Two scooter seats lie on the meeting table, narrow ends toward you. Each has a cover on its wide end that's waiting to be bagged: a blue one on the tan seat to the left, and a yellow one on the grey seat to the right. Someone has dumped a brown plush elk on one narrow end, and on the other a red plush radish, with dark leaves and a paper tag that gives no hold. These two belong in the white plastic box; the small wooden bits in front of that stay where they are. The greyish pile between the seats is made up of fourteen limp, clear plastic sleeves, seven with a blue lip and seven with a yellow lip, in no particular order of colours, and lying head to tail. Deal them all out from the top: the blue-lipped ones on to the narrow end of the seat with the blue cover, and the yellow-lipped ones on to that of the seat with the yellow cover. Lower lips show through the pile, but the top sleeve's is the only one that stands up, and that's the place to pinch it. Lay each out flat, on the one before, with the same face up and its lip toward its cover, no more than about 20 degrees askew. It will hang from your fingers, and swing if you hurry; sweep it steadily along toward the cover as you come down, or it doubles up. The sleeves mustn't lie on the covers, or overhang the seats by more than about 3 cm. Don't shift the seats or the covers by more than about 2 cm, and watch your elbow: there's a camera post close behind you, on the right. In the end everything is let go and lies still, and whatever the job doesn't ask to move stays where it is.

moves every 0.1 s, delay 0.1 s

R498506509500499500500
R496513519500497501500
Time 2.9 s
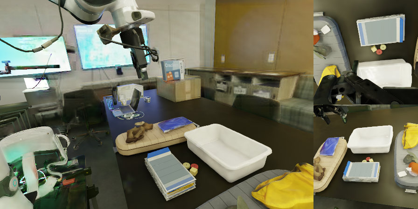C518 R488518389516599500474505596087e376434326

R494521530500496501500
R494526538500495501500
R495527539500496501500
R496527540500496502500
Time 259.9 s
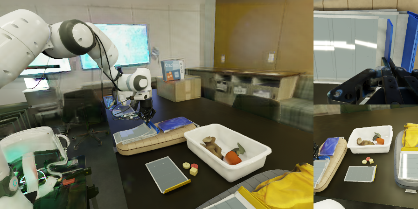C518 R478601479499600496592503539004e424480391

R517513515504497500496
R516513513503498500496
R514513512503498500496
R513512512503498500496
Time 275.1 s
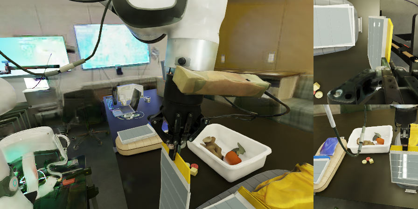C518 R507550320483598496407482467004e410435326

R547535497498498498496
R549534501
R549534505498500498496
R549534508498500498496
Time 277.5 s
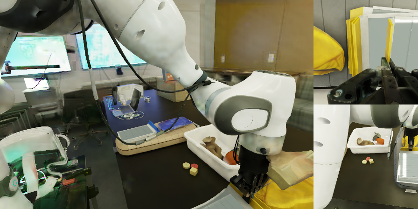C518 R559599335498600503407499464004e458472323

R520521500496502499496
R519521500496501499496
R517521500496501499496
R517521501496501499496
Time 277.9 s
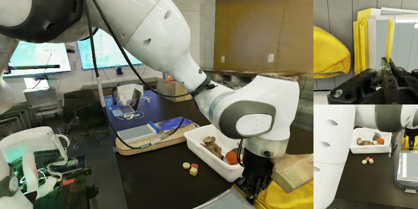C518 R562601336499600504407500464004e460475323

R516521501496501499496
R514519500495501499496
R512517499495501500496
R510515498495502500496
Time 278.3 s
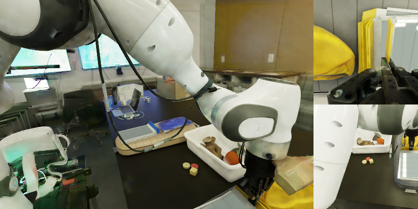C518 R564603337500600504407501464004e462478323

R509514498495502500496
R508513497495502500496
R507513497495502500496
R506512497496501500496
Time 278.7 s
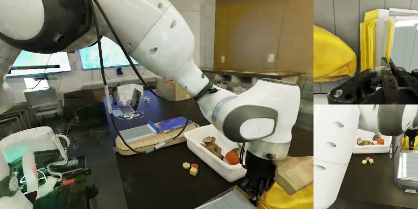C518 R565604337500600502407501464004e462479323

R505509498
R504504498
R502500497
R500498497
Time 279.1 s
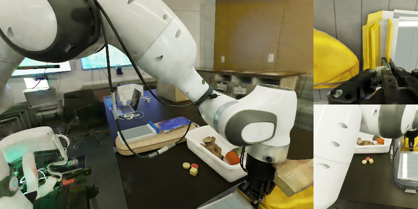C518 R567607337500600500406500465004e464482325

R499497498
R497497499
R497498500
R496498500
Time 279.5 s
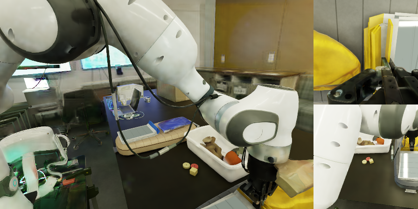C518 R567607336501600499406501465004e464482325

R496498500
R496498500
R496498500
R497498500
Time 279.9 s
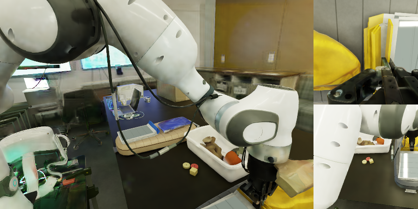C518 R567607336501600499406500465004e464482325

R497499500
R497499500
R498499500501500501520
R498499501501500500520
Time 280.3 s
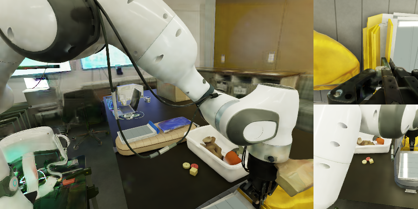C518 R567606336500600499406500465004e464482325

R498489501501500500519
R499479501501500500509
R492463499501500500540
R485451496501500500540
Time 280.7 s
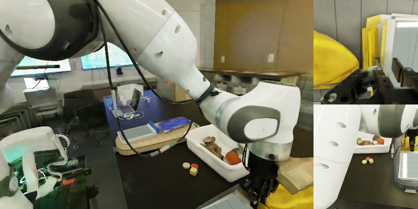C518 R567604336500600499406499465024e463480324

R473443492501500500540
R463439489501500500540
R454440487501500500540
R449442486502499500535
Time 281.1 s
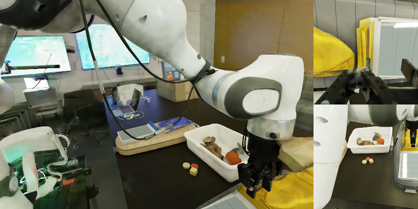C518 R563588333500600498406499466057e456469323

R448447487502499500525
R449451488503499500515
R461467494503499500506
R474482500503499500500
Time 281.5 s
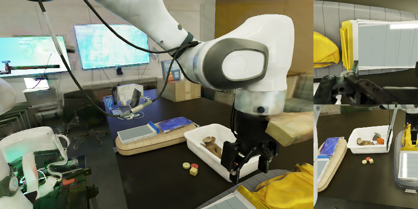C518 R551572327499600497406498466087e444455322

R485494505504499500500
R493501508504499500500
R497503507504499499500
R500501506504499499500
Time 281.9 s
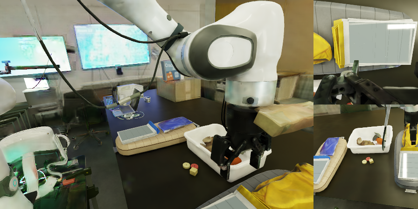C518 R546569326499600496406497466087e439450322

R502500505504500498500
R503499503503500498500
R503499501
R502499501
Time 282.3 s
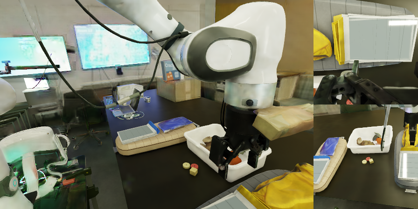C518 R545569328499600500406499465087e439450321

hold
hold
hold
hold
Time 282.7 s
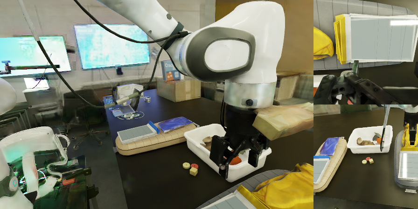C518 R546569328500600500406500465087e439450321

hold
hold
hold
hold
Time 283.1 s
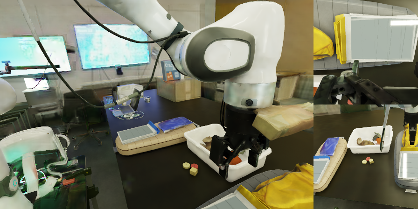C518 R546569328500600500406500465087e439450321

hold
hold
hold
hold
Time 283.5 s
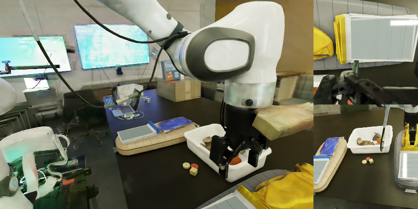C518 R546569328500600500406500465087e439450321

hold
hold
hold
hold
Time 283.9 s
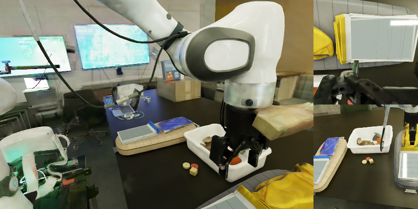C518 R546569328500600500406500465087e439450321

done
